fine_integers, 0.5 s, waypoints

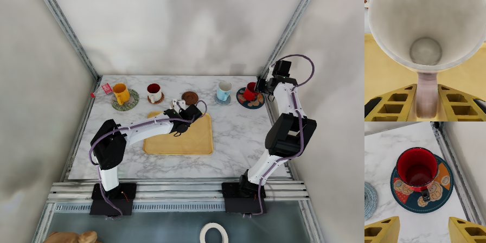R 477 -446 192, 60 -19 -78, -29 -96 1, 45. L 337 8 126, 67 9 -74, 8 -100 -5, 14. Camera -109 -6 852, 50 -1 -86, -1 -100 1
47725,-44643,19240,28340,-4163,10060,4499,33704,751,12572,-28639,-837,-11017,1379

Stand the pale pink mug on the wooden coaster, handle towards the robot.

47726,-44645,19236,28331,-4146,10051,4614,40502,-2891,14498,-29637,751,-11868,55
